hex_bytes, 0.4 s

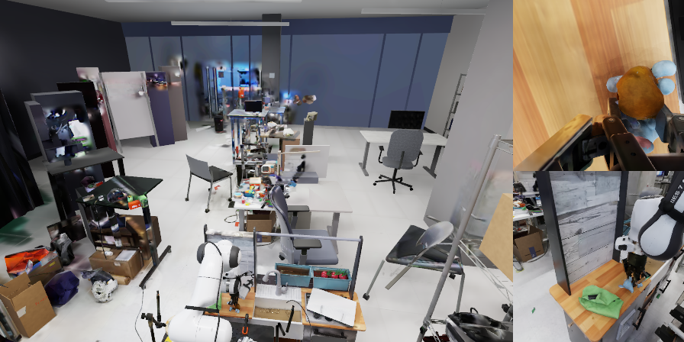R -141 1515 1239, 1 100 -3, -35 -2 -94, 33. Camera 1710, 0 40 92, 100 0 0

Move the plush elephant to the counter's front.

80280384B7FB80280DFEF
